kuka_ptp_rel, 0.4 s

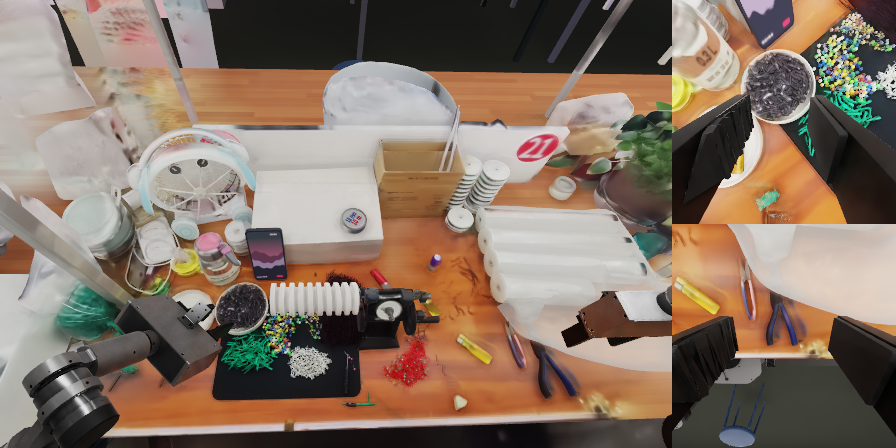R joints 124 -77 -54 -107 11 147 -7, 338 -441 149, 0 1 -100, 0 -100 -1, 72. L joints 72 93 -71 -117 -9 90 -6, 402 256 95, 47 -30 -83, -65 -75 -10, 44. Camera 186 50 749, 56 -5 -83, -3 -100 3

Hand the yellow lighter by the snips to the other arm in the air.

L: PTP_REL {A1 -17.53, A2 0.43, A3 1.79, A4 -1.29, A5 -13.91, A6 20.85, A7 1.75}
L: GRIP(43.5)
